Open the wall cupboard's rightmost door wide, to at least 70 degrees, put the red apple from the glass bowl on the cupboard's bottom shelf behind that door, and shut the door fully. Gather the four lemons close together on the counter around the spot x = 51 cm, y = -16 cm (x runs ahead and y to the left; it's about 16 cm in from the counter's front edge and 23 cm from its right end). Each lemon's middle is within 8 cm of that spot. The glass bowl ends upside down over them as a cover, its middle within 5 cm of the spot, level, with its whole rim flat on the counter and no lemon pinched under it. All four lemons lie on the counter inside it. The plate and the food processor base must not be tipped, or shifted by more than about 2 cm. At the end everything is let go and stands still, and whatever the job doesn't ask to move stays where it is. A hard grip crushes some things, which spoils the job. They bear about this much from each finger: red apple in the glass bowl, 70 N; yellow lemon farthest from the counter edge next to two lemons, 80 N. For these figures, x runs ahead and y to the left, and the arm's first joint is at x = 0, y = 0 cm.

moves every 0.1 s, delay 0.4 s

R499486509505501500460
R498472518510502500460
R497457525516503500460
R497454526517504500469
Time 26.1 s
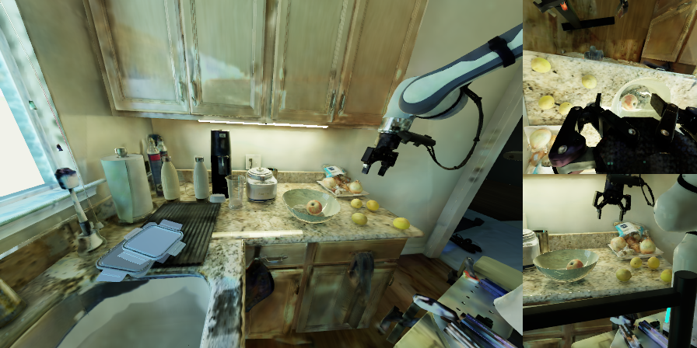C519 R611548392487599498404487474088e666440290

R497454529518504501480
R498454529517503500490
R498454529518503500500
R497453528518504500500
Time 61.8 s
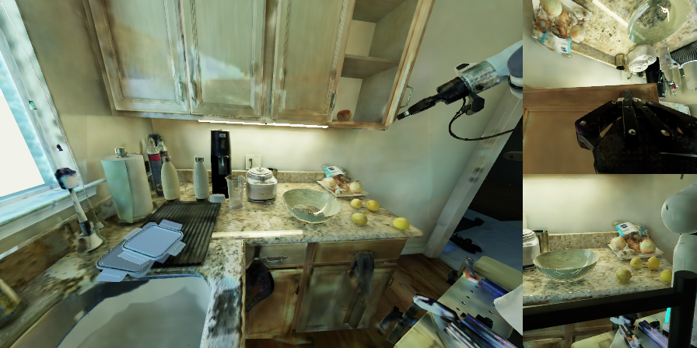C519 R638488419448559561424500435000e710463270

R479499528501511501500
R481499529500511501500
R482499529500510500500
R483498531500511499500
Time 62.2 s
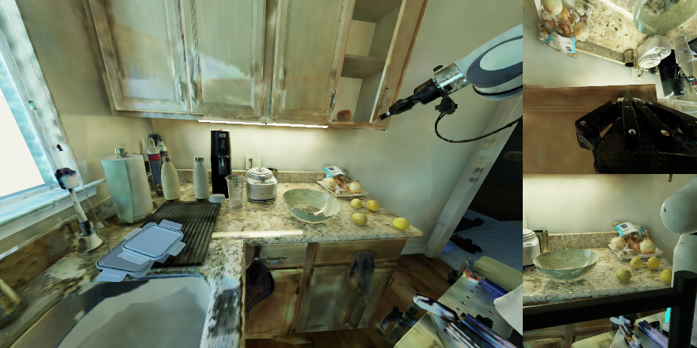C519 R628488429457559568415500447000e697451278

R485499532501511500500
R487499532501511500500
R488499533501510500500
R490498532500510500500
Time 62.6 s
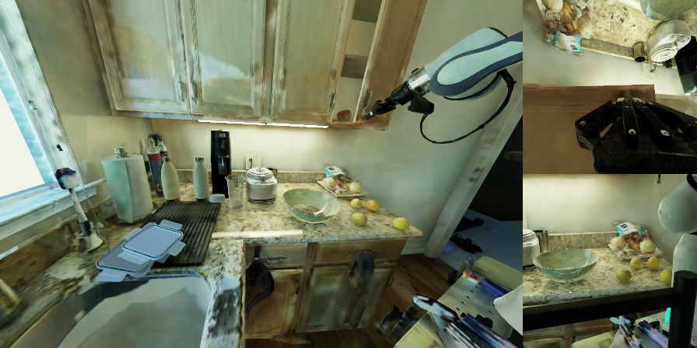C519 R619488440468559574408500460000e681443287

R492498530500509500500
R496498517500506499500
R498498512501504499500
R499498512501504500500
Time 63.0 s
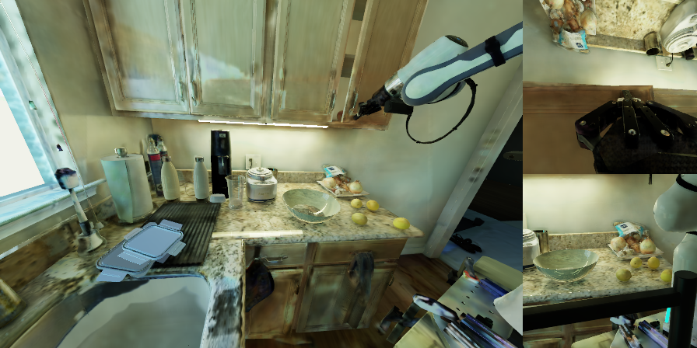C519 R613488453479559578403500474000e666439296

R498499513500504500500
R497500512500503500500
R499498509500503500500
R500499507
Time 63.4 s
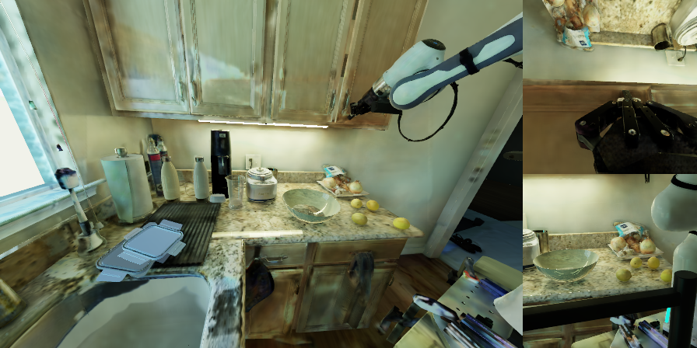C519 R611488460485559579402500482000e659439303

R500500507500502500500
R500499506
R500499505
R500499504
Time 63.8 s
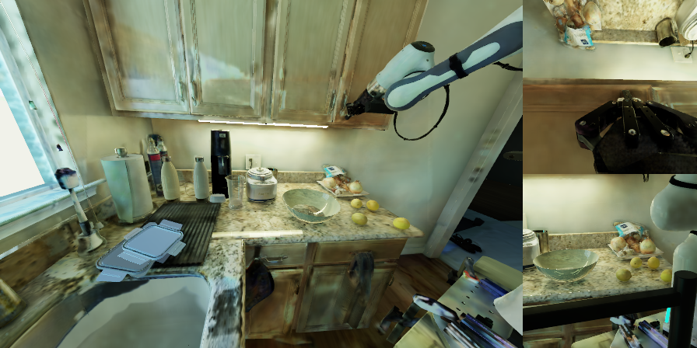C519 R610488465489559580401500486000e658440307

R500499503500501500500
R500499503
R500499503
R500499503
